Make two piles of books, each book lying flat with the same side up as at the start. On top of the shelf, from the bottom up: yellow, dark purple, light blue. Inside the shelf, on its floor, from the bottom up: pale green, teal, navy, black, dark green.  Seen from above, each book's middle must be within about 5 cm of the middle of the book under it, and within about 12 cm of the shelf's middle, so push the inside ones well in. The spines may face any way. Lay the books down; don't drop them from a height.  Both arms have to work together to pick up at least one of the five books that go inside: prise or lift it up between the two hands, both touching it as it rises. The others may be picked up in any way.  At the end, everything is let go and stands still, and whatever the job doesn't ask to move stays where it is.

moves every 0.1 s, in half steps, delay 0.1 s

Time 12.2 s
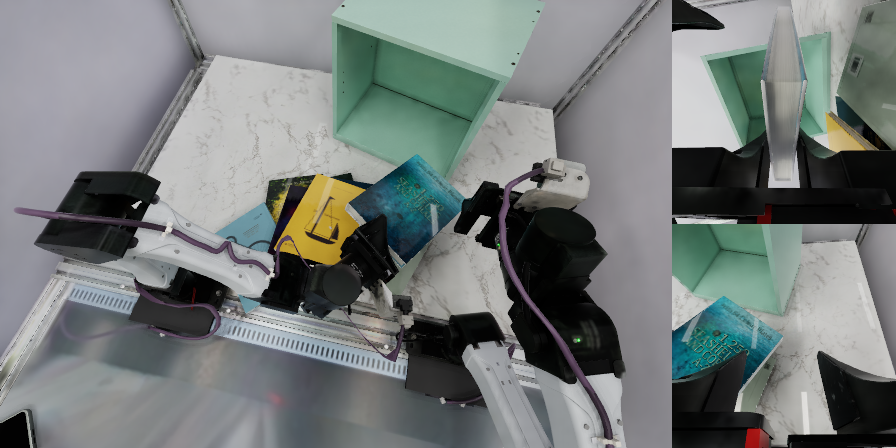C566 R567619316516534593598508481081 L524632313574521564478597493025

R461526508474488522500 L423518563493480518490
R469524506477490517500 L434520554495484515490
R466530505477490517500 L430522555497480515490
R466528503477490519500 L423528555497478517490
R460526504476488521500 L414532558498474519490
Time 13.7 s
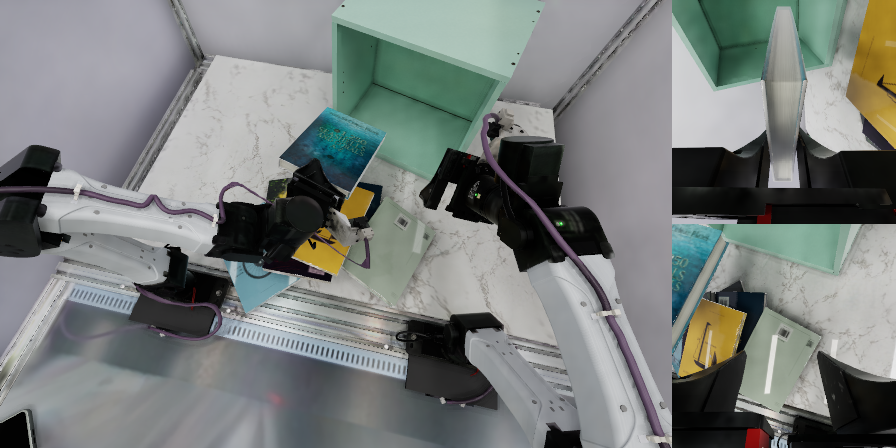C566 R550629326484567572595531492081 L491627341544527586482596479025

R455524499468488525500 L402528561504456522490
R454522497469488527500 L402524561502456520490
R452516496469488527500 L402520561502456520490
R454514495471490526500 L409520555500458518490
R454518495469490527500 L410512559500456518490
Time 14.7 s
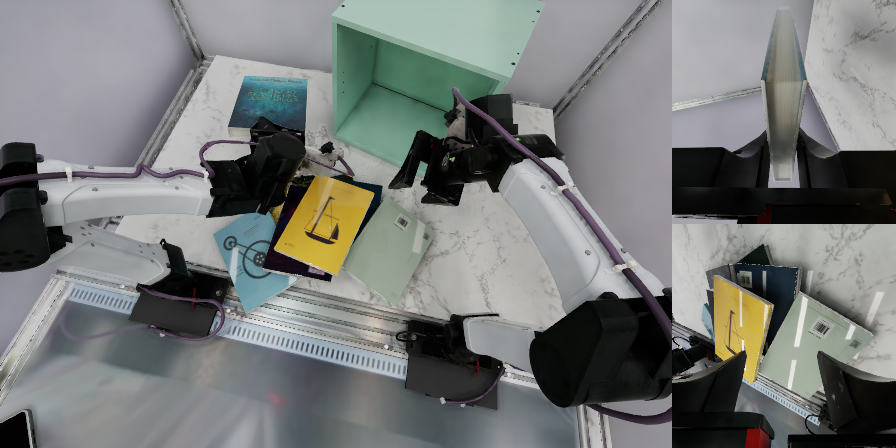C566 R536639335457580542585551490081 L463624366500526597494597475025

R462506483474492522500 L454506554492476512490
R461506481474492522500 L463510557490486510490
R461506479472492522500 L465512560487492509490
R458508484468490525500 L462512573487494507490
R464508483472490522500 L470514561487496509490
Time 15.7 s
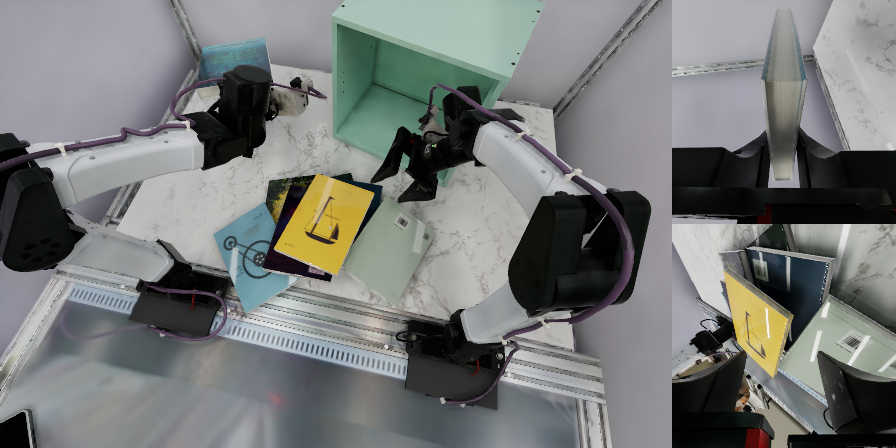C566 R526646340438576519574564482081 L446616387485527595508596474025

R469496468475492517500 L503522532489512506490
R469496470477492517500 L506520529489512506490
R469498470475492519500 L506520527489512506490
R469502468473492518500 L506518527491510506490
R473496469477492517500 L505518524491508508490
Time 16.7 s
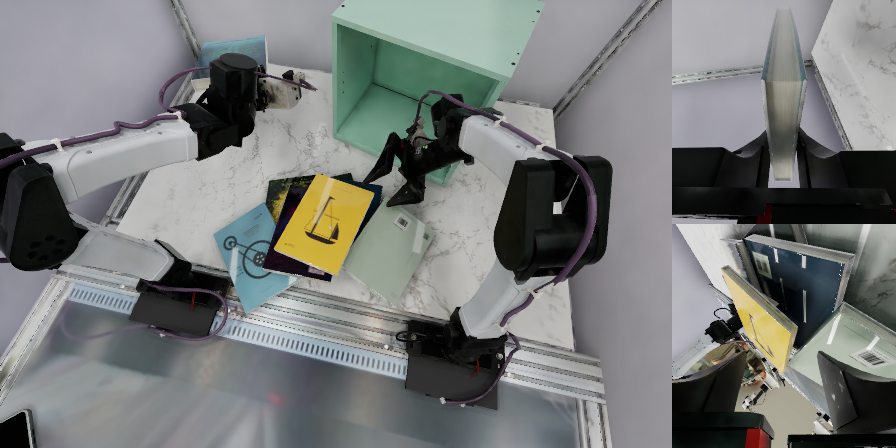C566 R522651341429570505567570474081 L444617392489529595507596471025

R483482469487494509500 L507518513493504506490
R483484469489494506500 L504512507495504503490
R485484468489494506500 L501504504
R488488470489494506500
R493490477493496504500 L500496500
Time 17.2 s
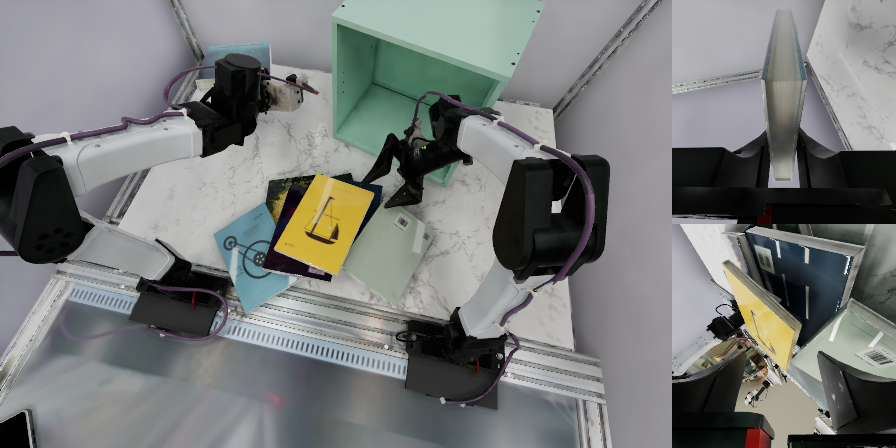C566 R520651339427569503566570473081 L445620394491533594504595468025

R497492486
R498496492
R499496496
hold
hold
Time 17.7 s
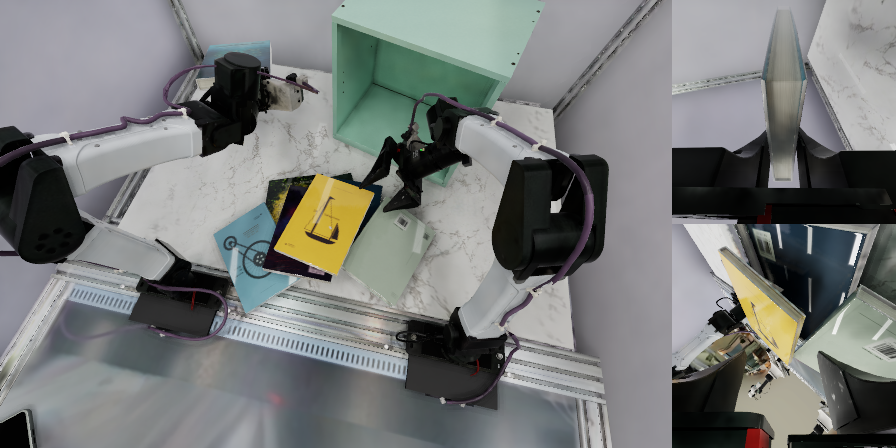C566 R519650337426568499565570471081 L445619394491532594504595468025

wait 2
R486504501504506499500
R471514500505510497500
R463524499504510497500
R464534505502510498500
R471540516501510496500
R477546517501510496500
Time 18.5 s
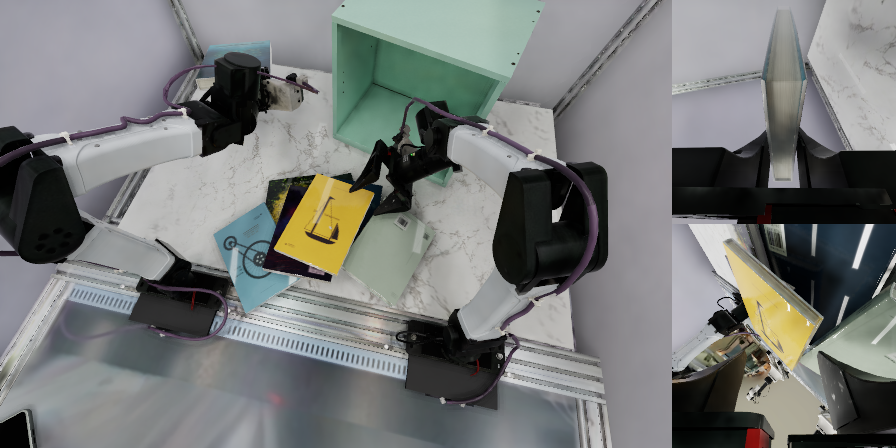C566 R514650335425567501564572473081 L445619394491532594504595468025

R477550515499510494500
R476554513499508494500
R480550514496508493500
R486548513496508493500
R494546511494508493500
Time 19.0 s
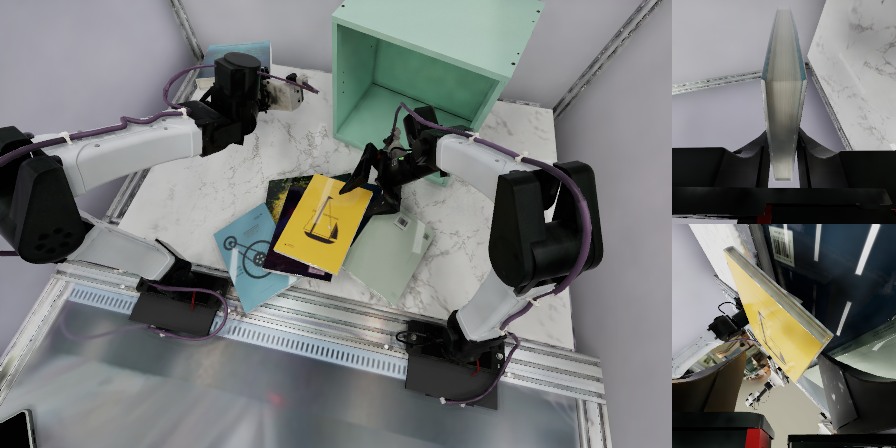C566 R508653335425566504563573475081 L445619394491532594504595468025

R500544510494508493500
R504542507493508493460
R504540507493506493460
R503538505493506493460
R503534505493506493460
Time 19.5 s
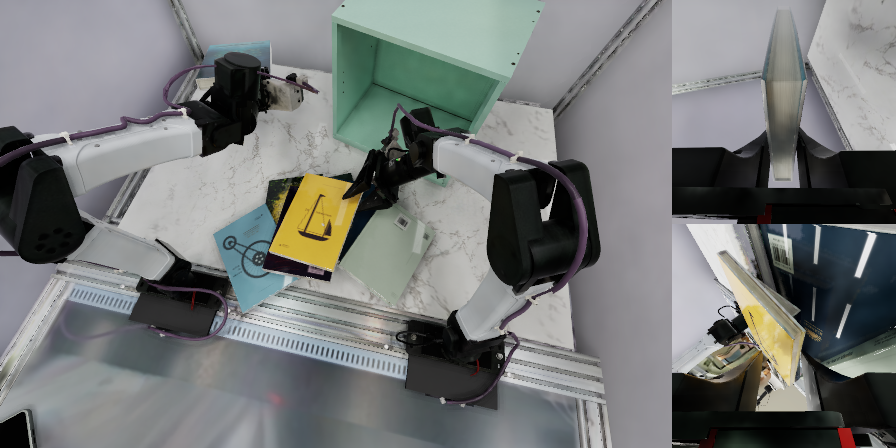C566 R508655336425567505563573474041 L445619394491532594504595468025

R503528504495504495462
R502518502495504497479
R504514499
R504512497
R502504500
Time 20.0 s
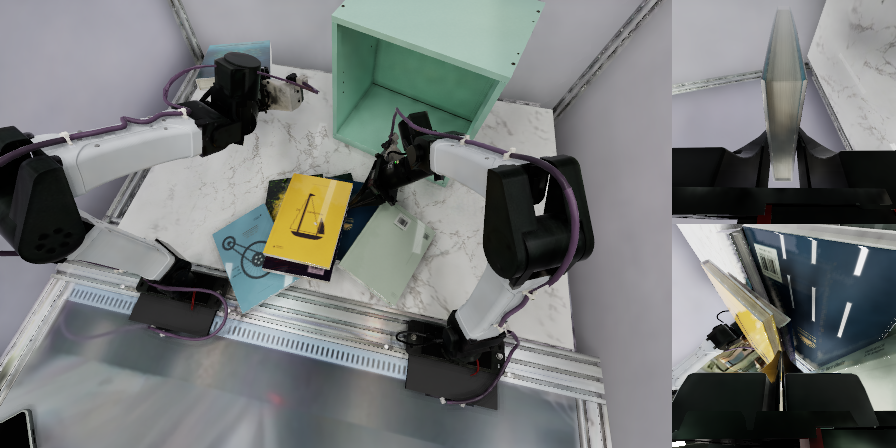C566 R508659337427568505564571470000 L445619394491532594504595468025

R508496498509500514500
R513492495515500532500
R515484493522500549500
R511462502531500561500
R503444516543498569500
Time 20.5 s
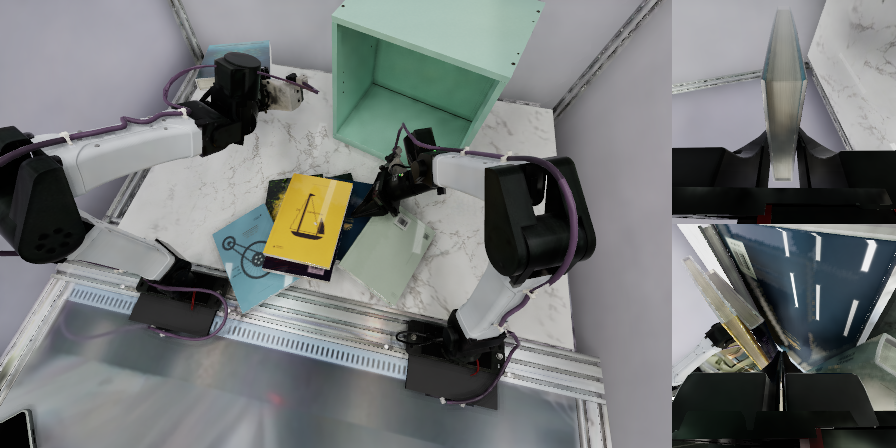C566 R510664333421562505557575468000 L445619394491532594504595468025

R496430519547496572500
R494426520550496575500
R498426519550496575500
R499414516540494557500
R501400514530494539500
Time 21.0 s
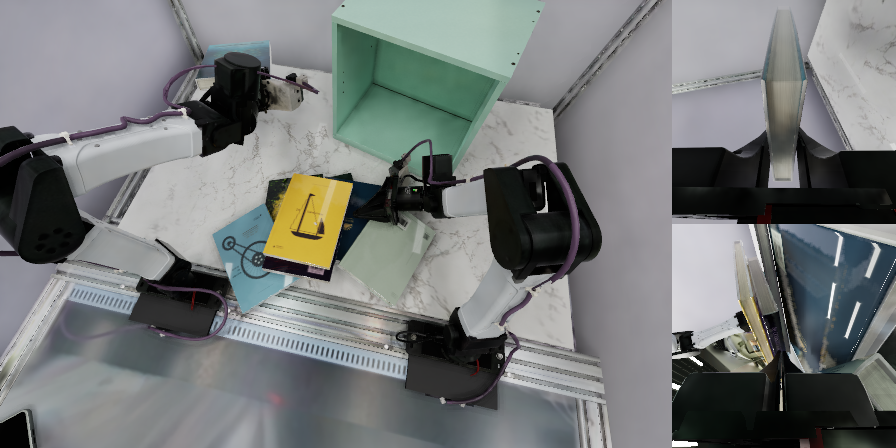C566 R510661333406529516526595481000 L445619394491532594504595468025

R502384512526492525500
R505382505520494516500
R507404503517494511500
R507430503512494508500
R507458505505496505500
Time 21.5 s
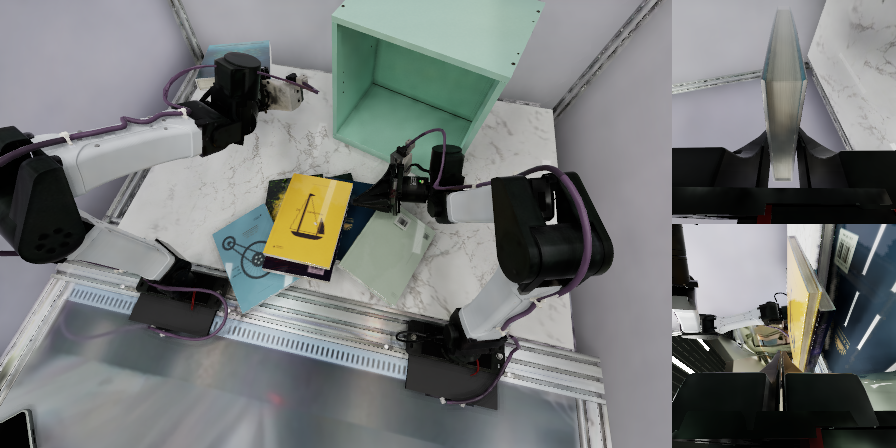C566 R509648334403516518514599491000 L445619394491532594504595468025

R507468505503496505500
R507468507507496505500
R508466509509496504500
R506468507509498504500
R505476505509498504500
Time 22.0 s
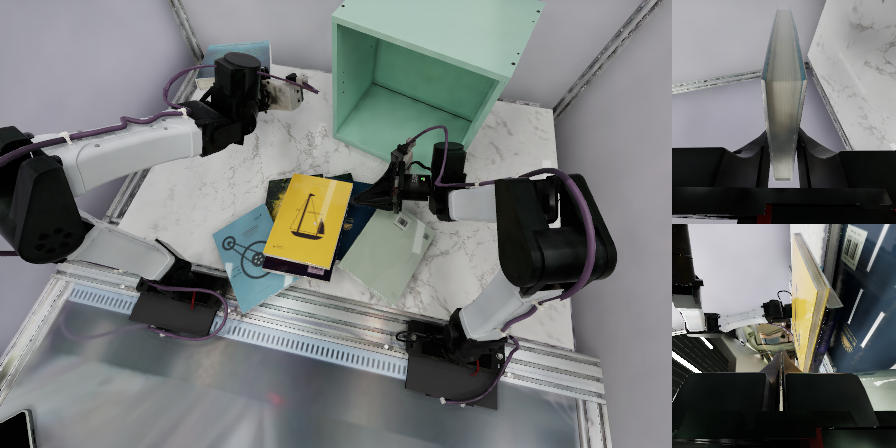C566 R510646335403515517513599489000 L445619394491532594504595468025

R502486500507498503500
R500494500
hold
hold
hold
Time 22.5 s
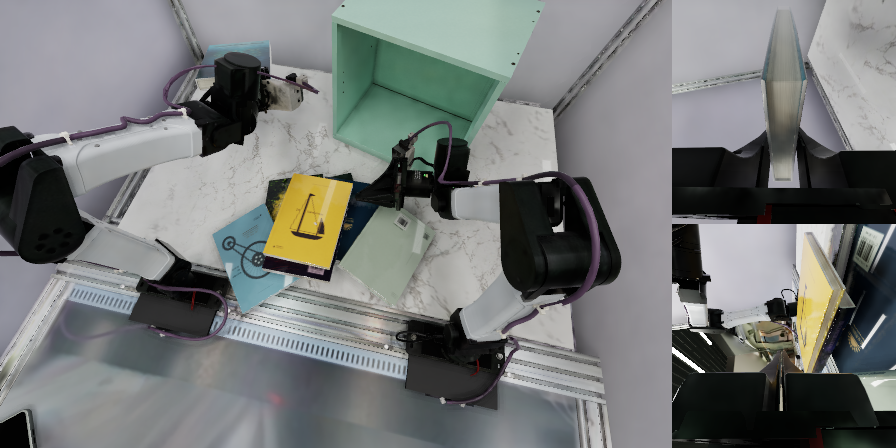C566 R510643335402513516512599492000 L445619394491532594504595468025

hold
hold
hold
hold
R495508487500504492500
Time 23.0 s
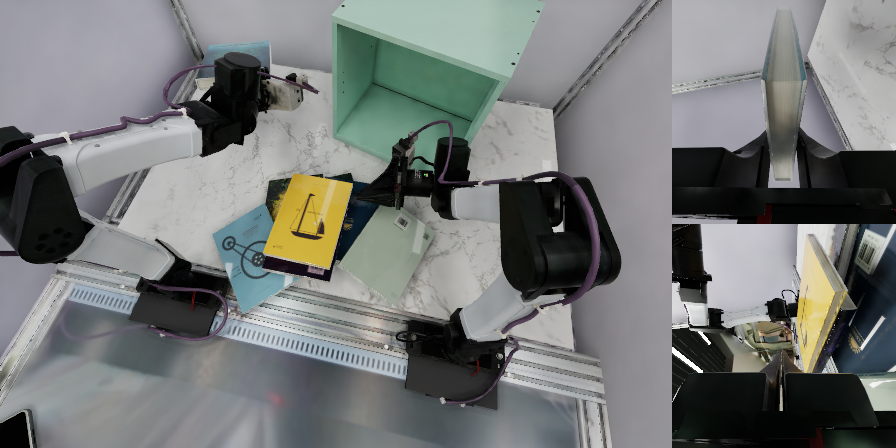C566 R510643335402513516512599493000 L445619394491532594504595468025

R493512475503510483500
R491520455502512469514
R491536437497514458507
R489552425492510449509
R492568422484508442500
R495578417484504430512
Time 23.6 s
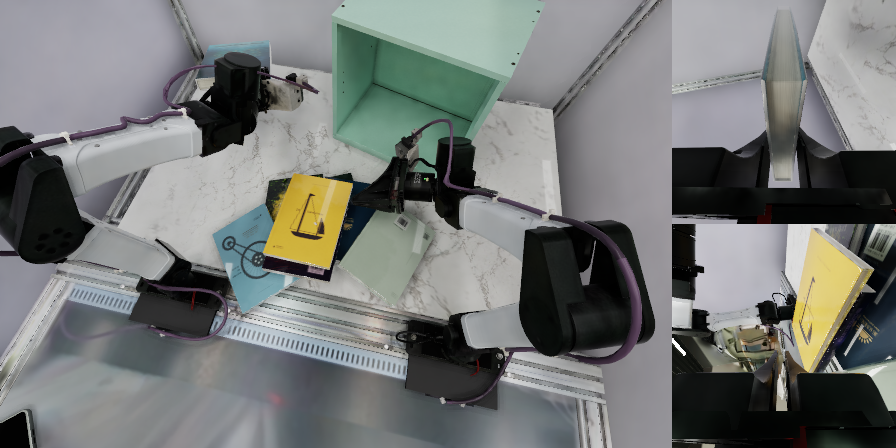C566 R508639328406525523526597501008 L445619394491532594504595468025

R496578413484502422509
R502572412494496411514
R509560416505492405508
R523558422512490401512
R534562426516490399507
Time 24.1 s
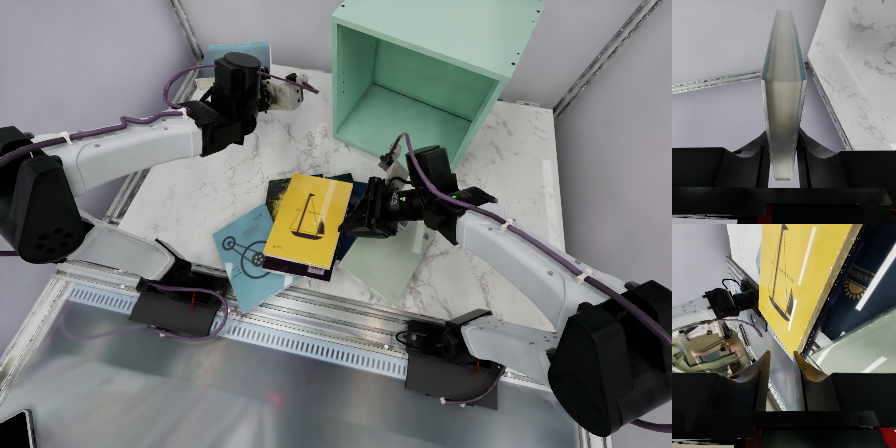C566 R503644313422559520561579504026 L445619394491532594504595468025

R548566433522490398512
R557562441526492397508
R563556450534492399512
R565548460541490402507
R567546466549490402513
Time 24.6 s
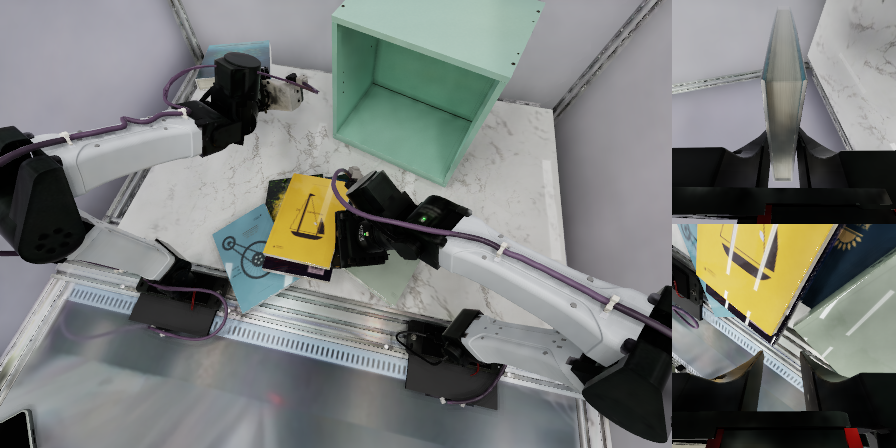C566 R502650298455586523589539525043 L445619394491532594504595468025

R565546470556490403508
R566542472562488406514
R565534477571486410508
R565522487578482414506
R564514493584478420500
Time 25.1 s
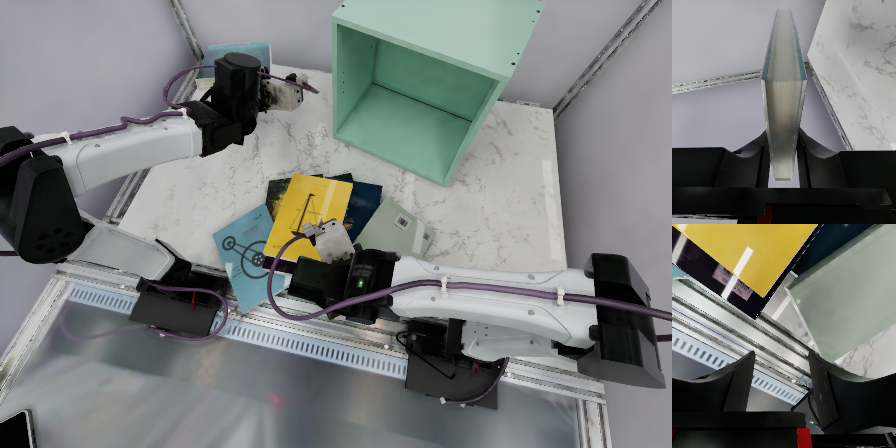C566 R506659284492589544588485545060 L445619394490532594504595468025

R561502508589472425500
R559492519591466428500
R548480533589464437500
R537474541584462444500
R526468546571466457500
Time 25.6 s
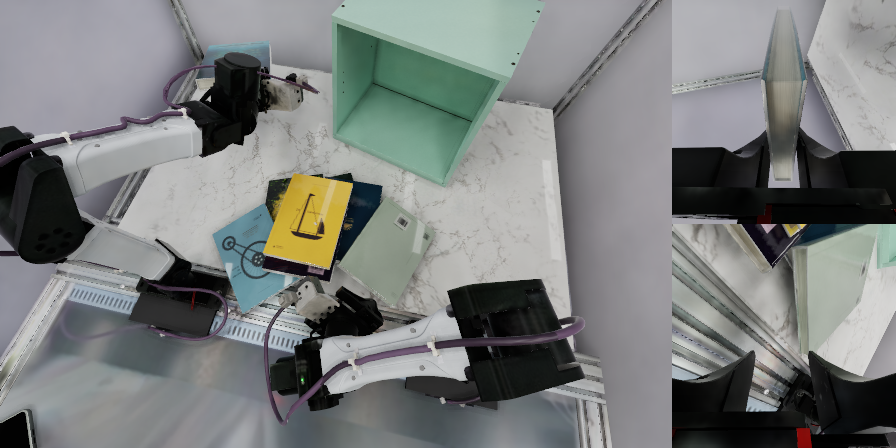C566 R512666279511564576564437544060 L445619394490532594504595468025

R521466543560468465500
R518464537545476472500
R521466532536480474500
R522468528528484476500
R522472526526486476500
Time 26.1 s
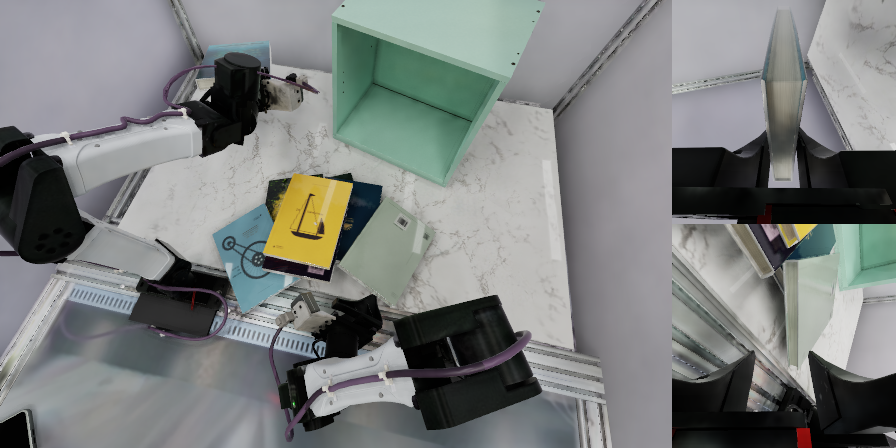C566 R512665282509547588554424535060 L445619394490532594504595468025

R523474524524486477500
R523474524524488477500
R520476520520488478500
R511478516515490483500
R506482509510492490500
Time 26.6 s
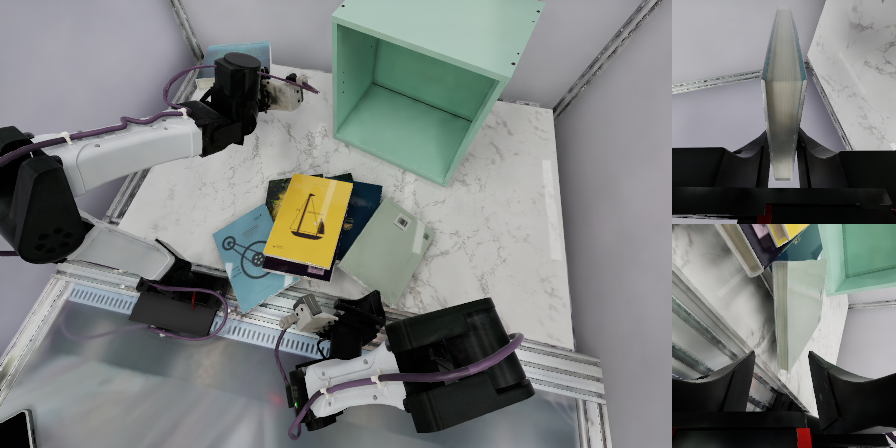C566 R515664284509540591548418531060 L445619394490532594504595468025

R503488505505496495500
R502494502
hold
hold
hold
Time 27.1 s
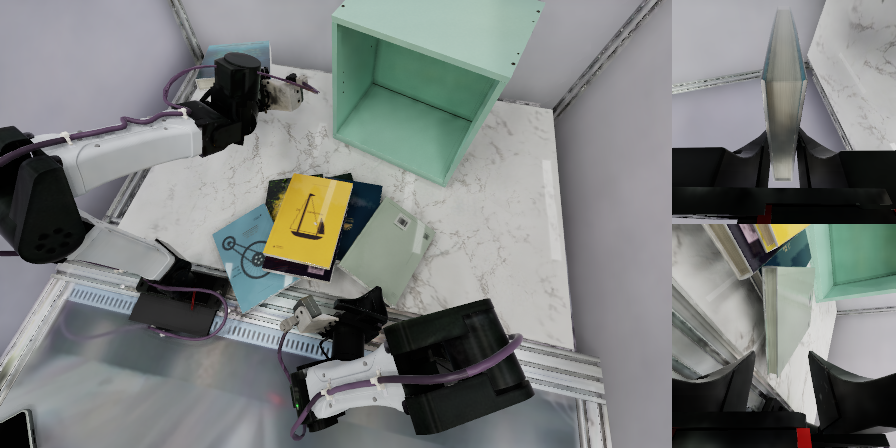C566 R515661285507536593544415529060 L445619394490532594504595468025

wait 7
R501510514
R502516528
R502520540498502498500
R497518547
R489512547
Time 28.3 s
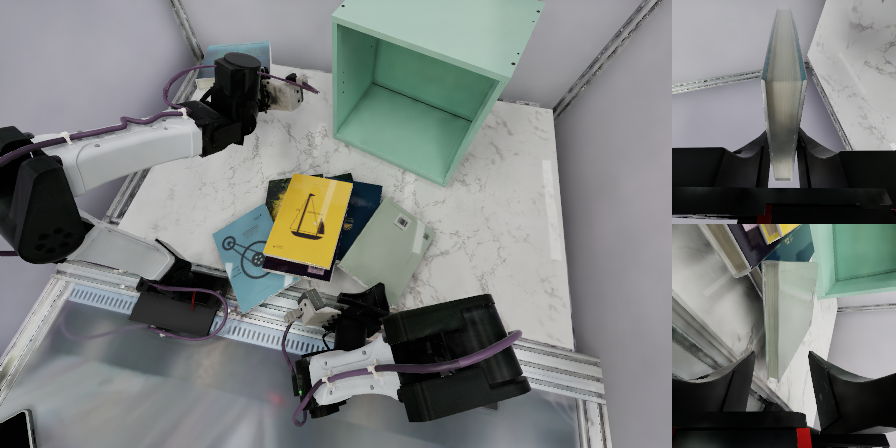C566 R518664288511537592543414529060 L445619394490532594504595468025

R485508546503492505500
R483506544503492505500
R481506545505492505500
R479506545506492507500
R479506545507492507500
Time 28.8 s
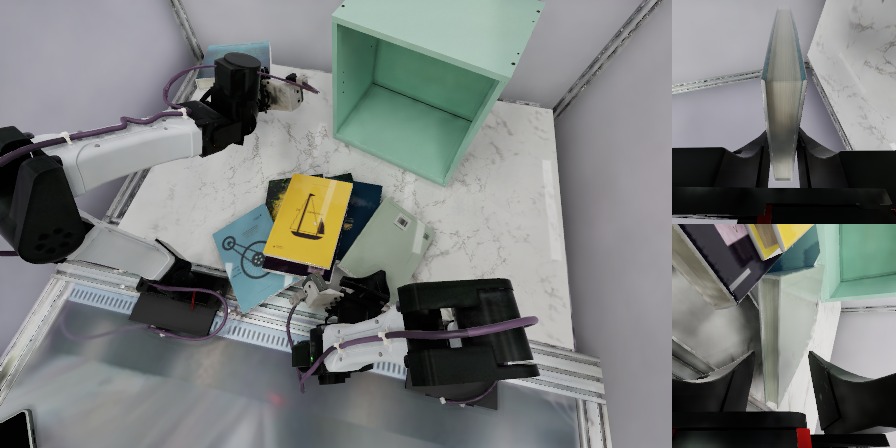C566 R519668296512539591542415531060 L445619394490532594504595468025

R477502539507492507500
R476496533508494509500
R476492523507494507500
R479488517507494507500
R482486512509496506460
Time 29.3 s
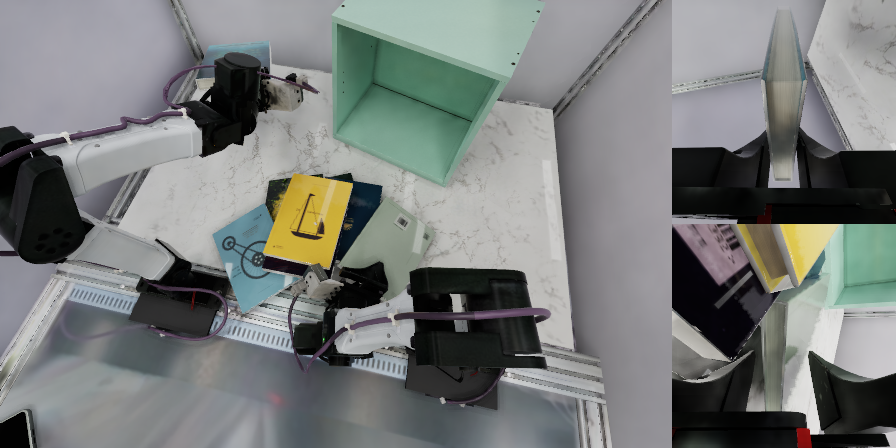C566 R518670301510540591542415532060 L445619394490532594504595468025

R486486511509496506460
R487486509509498506460
R480504500497500515467
R479506498495500515467
R479506498497500515467
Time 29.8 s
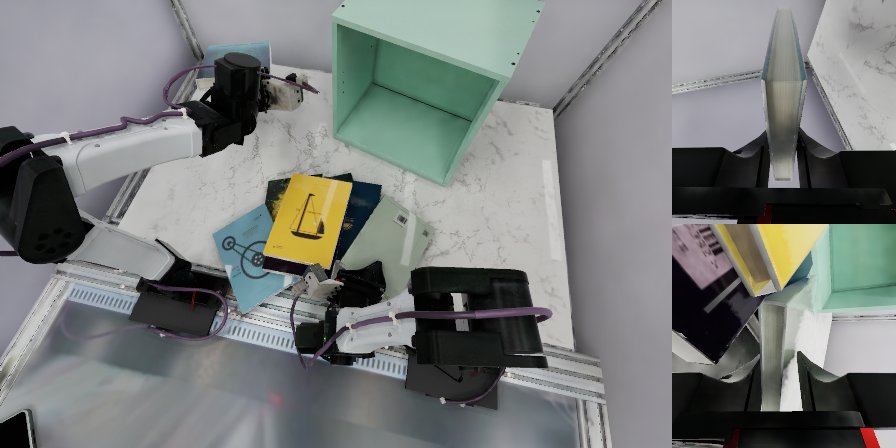C566 R519668302510534594538412528034 L445619394490532594504595468025

R485486495504502507490
R493468493510504500490
R499448496519506494490
R507438496526508487469
R507430496524504487472
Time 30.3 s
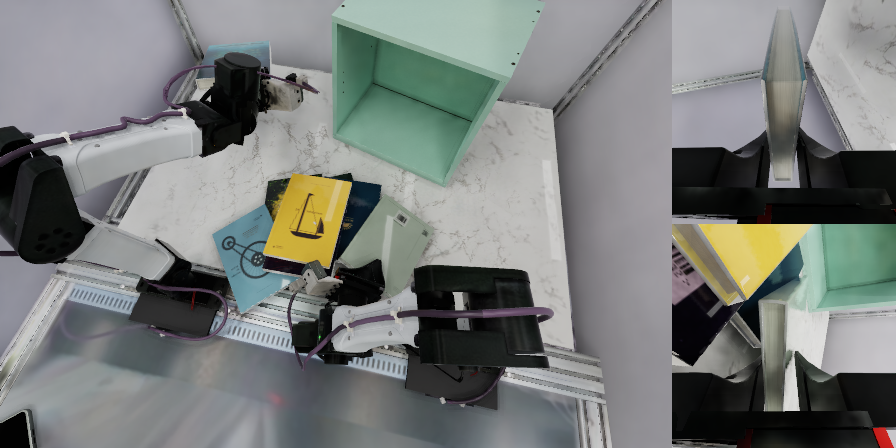C566 R519663303513531594539411524027 L445619394490532594504595468025

R505422495516502491476
R499414496512498498480
R495406497508496500482
R498414502509494494482
R503430504510494488482
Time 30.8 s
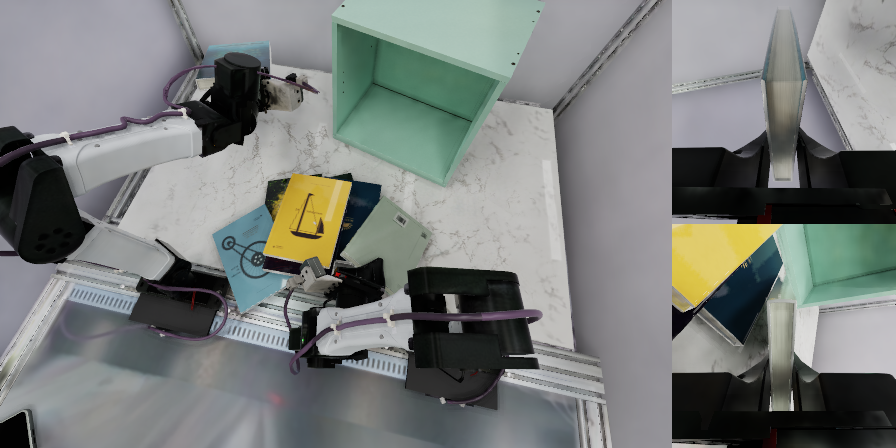C566 R519655301516527595543411518018 L445619394490532594504595468025

R505446505512492479490
R506454507511490475490
R504454507513490473490
R504454507513488473490
R504454507511490475490
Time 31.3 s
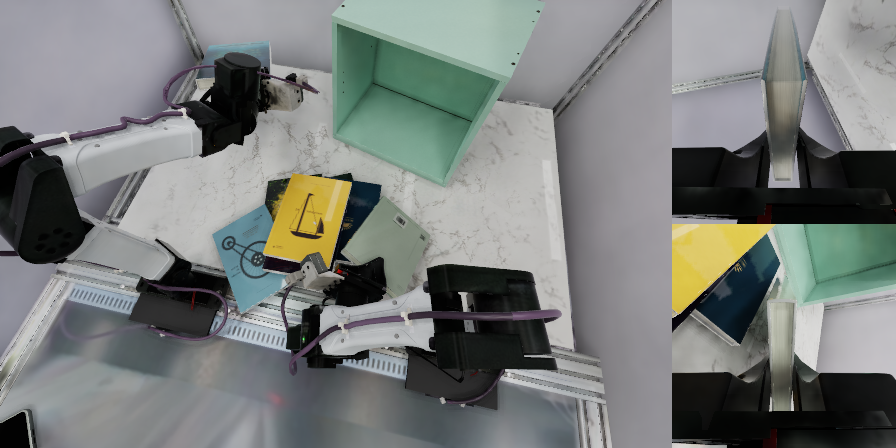C566 R519653301517528594547414518018 L445619394490532594504595468025

R506458509511490473490
R508462511511490475490
R508466511512492477490
R506472509510492482490
R506480507507494484490
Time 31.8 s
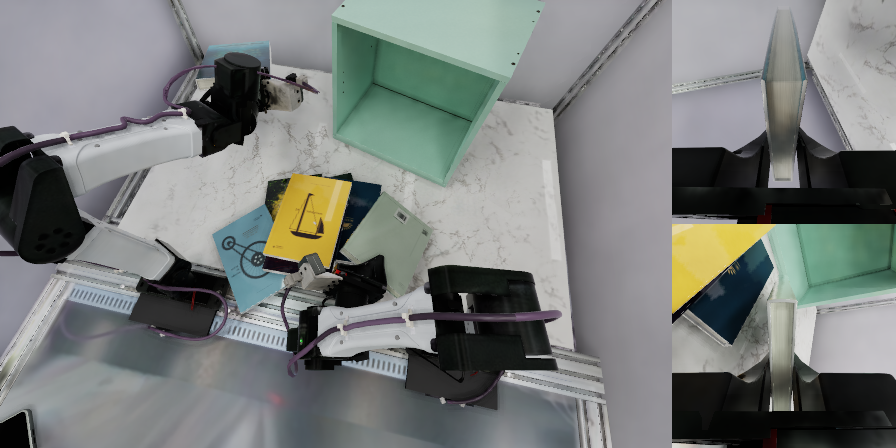C566 R519649301516525596541411517018 L445619394490532594504595468025

R503490504504496491490
hold
hold
R502504498
R502504498
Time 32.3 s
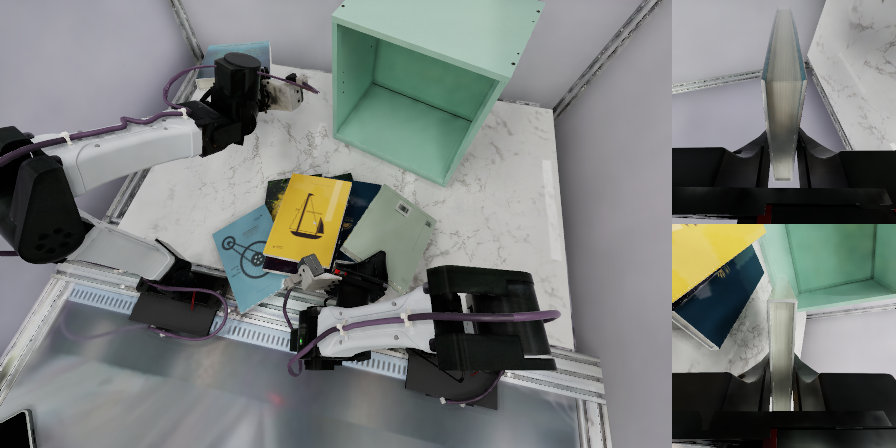C566 R519647302514521597536408515018 L445619394490532594504595468025

R502504498
R502504498
R504504499
R502504500
R504504499
R502504500
R506496517500508502490
R509488535502514502490
R506478558499522496490
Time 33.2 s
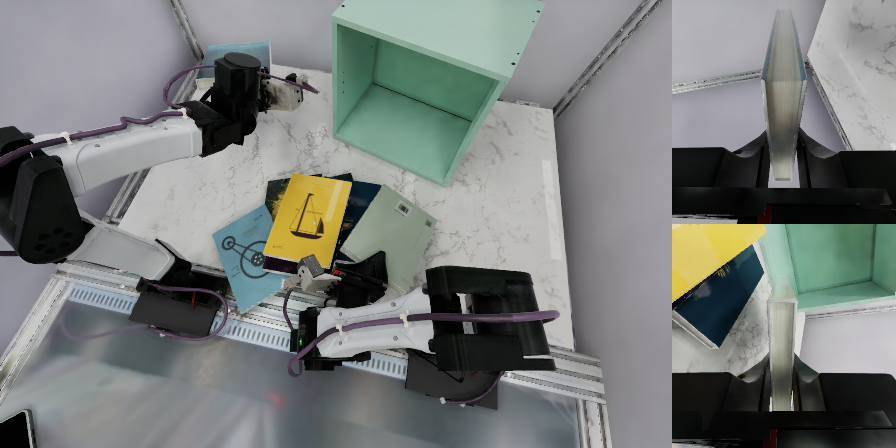C566 R520647303515521597535407515018 L445619394490532594504595468025

R499468574496526493490
R484464583492526491490
R475464587488522492490
R474472593486520493490
R475480597487518495490
